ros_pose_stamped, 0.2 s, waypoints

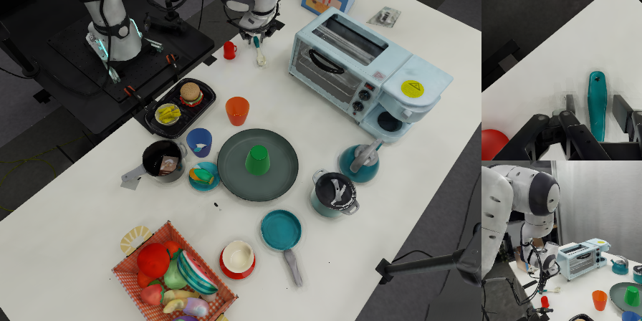R 338 372 17, -26 22 -94, 64 77 0, 44. Camera 926 -401 880, -29 35 -89, 76 66 1
pose: {position: {x: 0.3382, y: 0.3724, z: 0.0165}, orientation: {x: -0.338, y: -0.925, z: -0.058, w: 0.161}}
gripper: {position: 0.0444}

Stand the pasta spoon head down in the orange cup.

pose: {position: {x: 0.3382, y: 0.3728, z: 0.0160}, orientation: {x: -0.339, y: -0.925, z: -0.059, w: 0.162}}
gripper: {position: 0.0003}
